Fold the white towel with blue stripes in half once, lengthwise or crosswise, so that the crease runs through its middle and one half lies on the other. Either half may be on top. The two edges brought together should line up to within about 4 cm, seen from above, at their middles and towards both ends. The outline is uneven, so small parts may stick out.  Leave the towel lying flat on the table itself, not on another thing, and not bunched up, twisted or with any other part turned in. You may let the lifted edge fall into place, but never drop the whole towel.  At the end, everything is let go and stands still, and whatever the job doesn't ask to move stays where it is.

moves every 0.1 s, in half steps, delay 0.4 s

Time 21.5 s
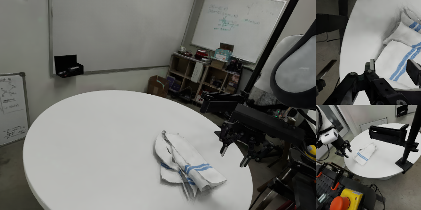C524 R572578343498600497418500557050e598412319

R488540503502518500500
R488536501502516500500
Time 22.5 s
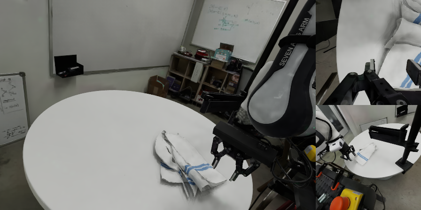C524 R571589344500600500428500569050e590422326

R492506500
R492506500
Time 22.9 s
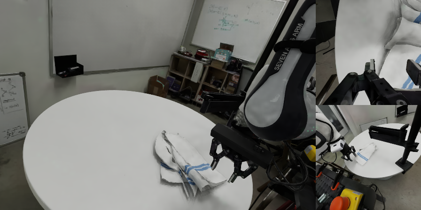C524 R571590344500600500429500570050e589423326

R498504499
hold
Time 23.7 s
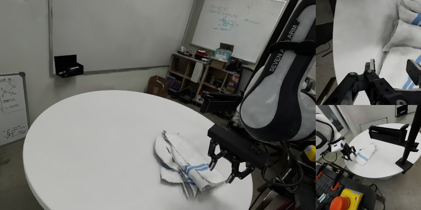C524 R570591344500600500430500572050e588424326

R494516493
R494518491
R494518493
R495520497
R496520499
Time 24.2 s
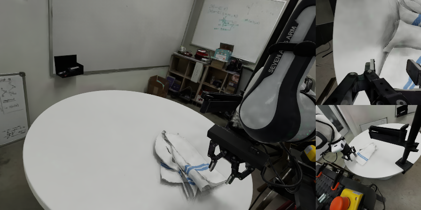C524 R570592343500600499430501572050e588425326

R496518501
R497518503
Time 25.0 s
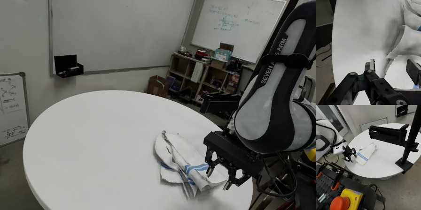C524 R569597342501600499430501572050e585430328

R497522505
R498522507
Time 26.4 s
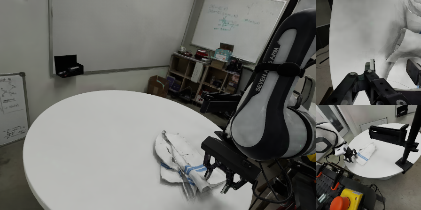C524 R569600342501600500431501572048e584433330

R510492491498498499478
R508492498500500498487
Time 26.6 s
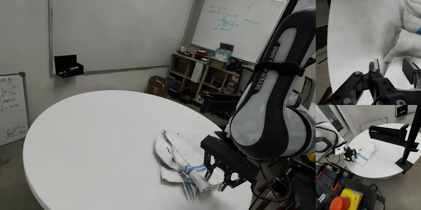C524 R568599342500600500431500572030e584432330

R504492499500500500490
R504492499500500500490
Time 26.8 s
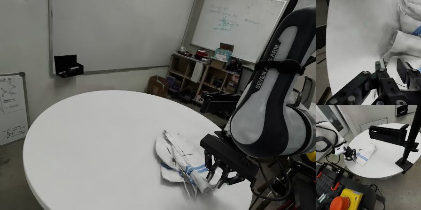C524 R568599342501600500431500572013e584432330

R504492499500500500491
R504492499
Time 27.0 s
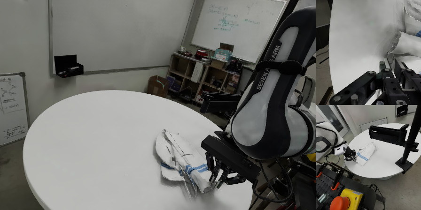C524 R568599342501600500431501572010e584432330

R504492499
R504494499
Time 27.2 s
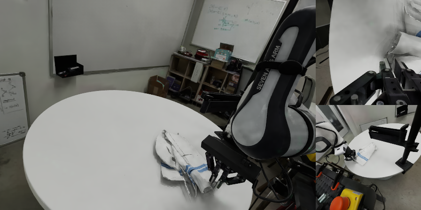C524 R568599342501600500431501572009e584432329

R502496500
hold
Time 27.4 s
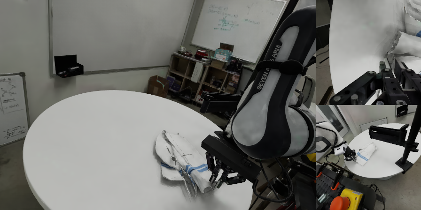C524 R568598342501600500431501572009e584432329

hold
hold
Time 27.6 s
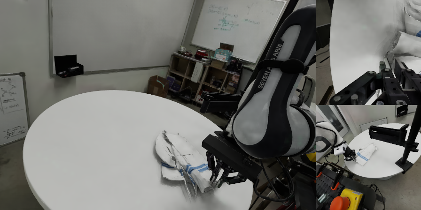C524 R569598342501600500431500572009e584431329

hold
hold
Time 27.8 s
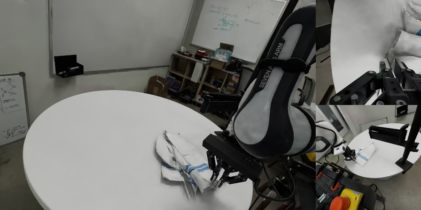C524 R569597341501600500431501572009e585431329

R497482505487500489491
R492464510476500479491
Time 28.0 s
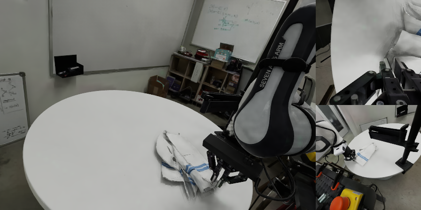C524 R569597341501600500431501572009e585431329

R476440520469500473491
R457422525468500471491
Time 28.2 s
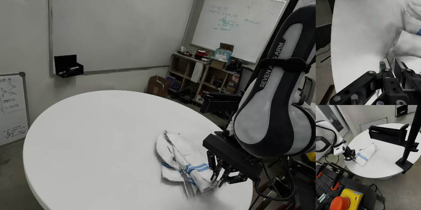C524 R569597341501600500431501572009e584431328

R450414533470498470491
R458416547472496470491
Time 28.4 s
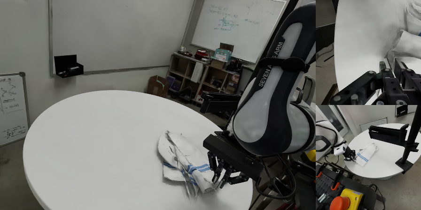C524 R572597341507600493431510572009e583428323

R460418565482498478491
R459416578490500486491
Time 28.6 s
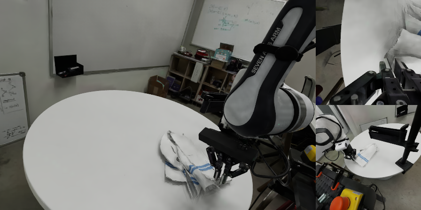C524 R569591342514598483433521571009e581424314

R456416581498500492491
R451412578503500495491
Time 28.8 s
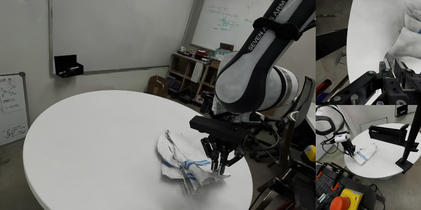C524 R565583343521595475435532568009e582421310

R442420582505504497491
R434428586506506499491
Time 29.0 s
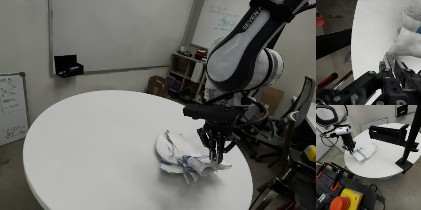C524 R562576348524593471436538567009e583419309

R433454590506508499491
R436480594505508497491
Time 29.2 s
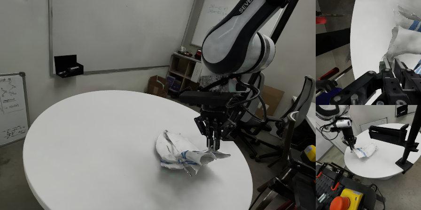C524 R558569354524592470437538568009e585417309

R445502587505508495491
R448526591505508495491
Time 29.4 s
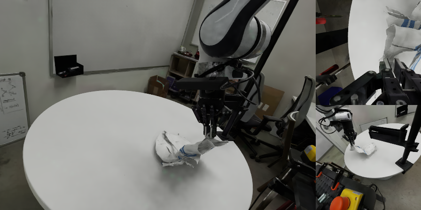C524 R553562359523593470439537570009e586416309

R444544594502508493491
R445552587503508495491
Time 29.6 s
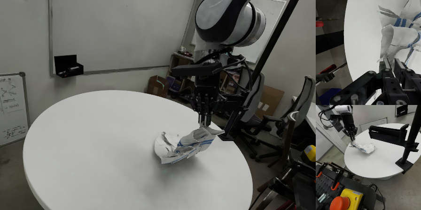C524 R548557363520593470440536572009e587416310

R438568585501508498491
R435580581501508498491
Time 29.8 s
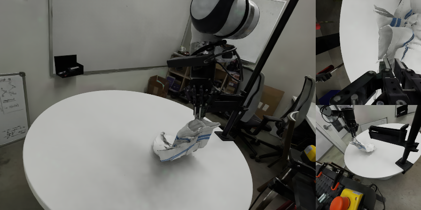C524 R544555368519594471442535574009e585418312

R440580574500506498491
R441590572500506500491
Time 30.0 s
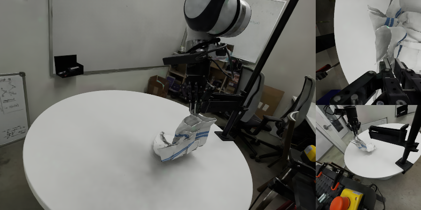C524 R541557375520594472445535576009e582423315

R442594567
R447594562498504500491
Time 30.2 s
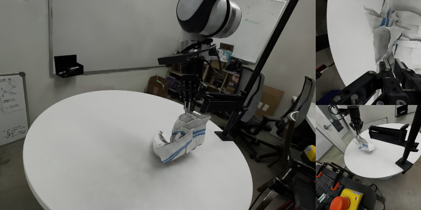C524 R538559379519594472446534577009e580426317

R458578549
R461572544
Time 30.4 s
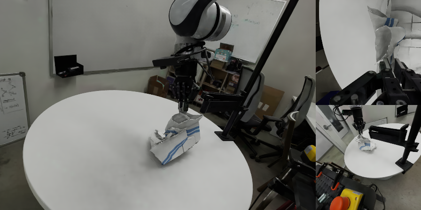C524 R535563383519594472448534578009e578432320

R464566539
R466562537
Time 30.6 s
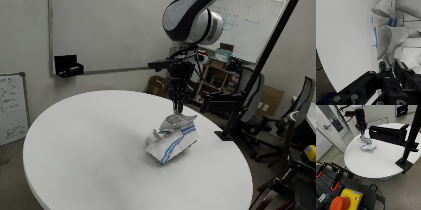C524 R532567387519594472448534579009e576437323

R469560532
R474556529
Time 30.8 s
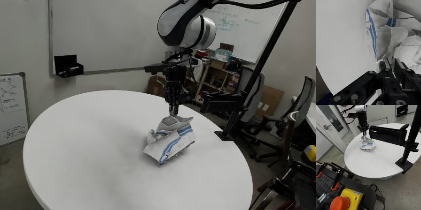C524 R530571389520594472449534579009e575442325

R477554526
R479552524
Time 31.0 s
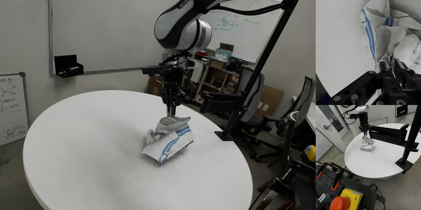C524 R528573391520594472449534579009e574446327

R478550522499504502491
R480552519
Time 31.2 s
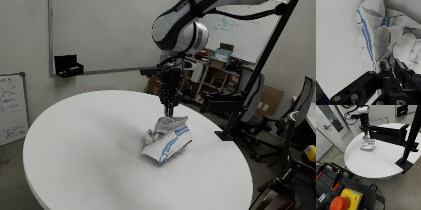C524 R527574392520594472449534579009e574448328

R481548517
R484546512
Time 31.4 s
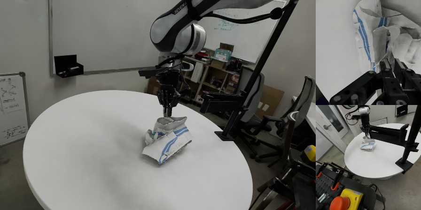C524 R526576394520594472449534579009e574450329

R488542509
R490538509
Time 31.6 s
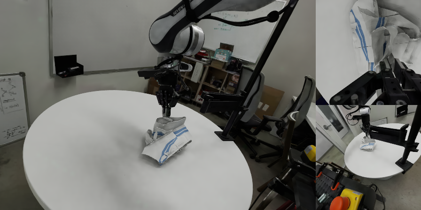C524 R526577395520594473449534579009e573452329

R492536508
R492534508
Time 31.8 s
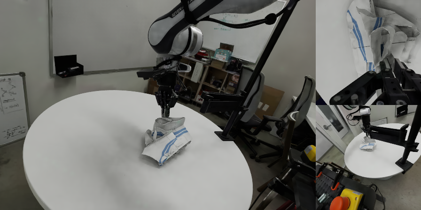C524 R525577395520594473449534579009e573453330

R492532508
R492522508
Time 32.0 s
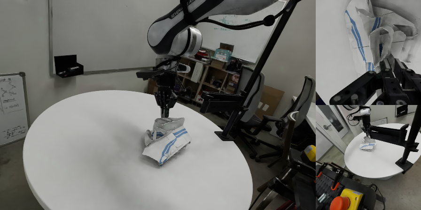C524 R525578395520594473449534579009e573454330

R491510506
R491498504
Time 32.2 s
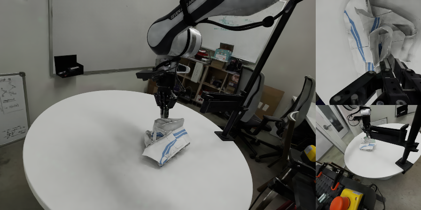C524 R525579395520594472450534579009e573455331

R494492501
R498492500
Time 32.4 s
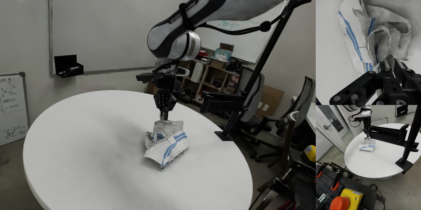C524 R525582396519594471450535579009e574458332

R502494500
R504496499
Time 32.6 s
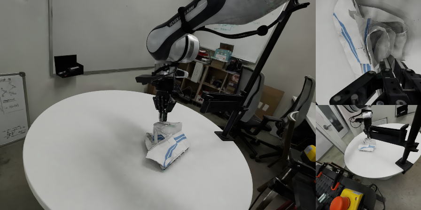C524 R524583396519594471450534579009e574459333

R504496499
R504496499
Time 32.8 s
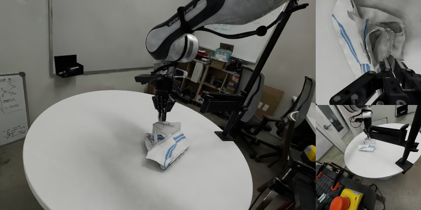C524 R523583396518594471450534579009e574459333

R504496499
R504496499
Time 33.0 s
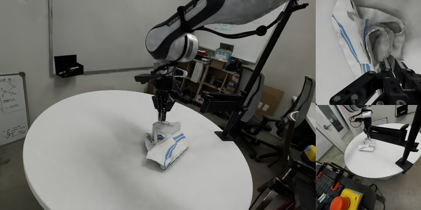C524 R523583396518594471450534579009e574459333

R504496499
R504496499
R504496499
R504496499
R504496499
R504496499
R504496499
R504498499
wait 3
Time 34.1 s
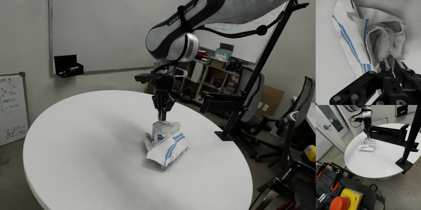C524 R523582396518594471450534579009e574459333

hold
hold
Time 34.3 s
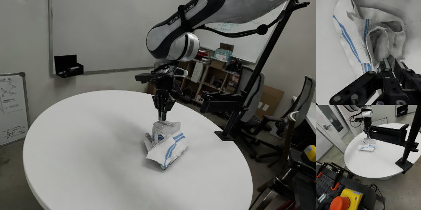C524 R524582396518594471450534579009e574458333

hold
hold
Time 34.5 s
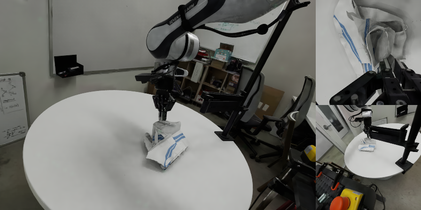C524 R524582396519594471450535579009e574458332

hold
R497502503500500502540
R495502505502500501540
R488504511508500506540
R480506519514500509540
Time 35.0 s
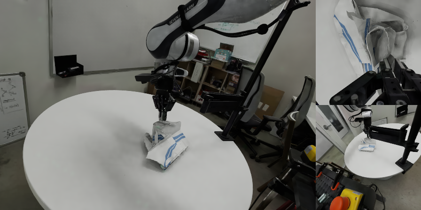C524 R524582396519594471450534579009e574458332

R478520518517500510533
R477532516515500511525
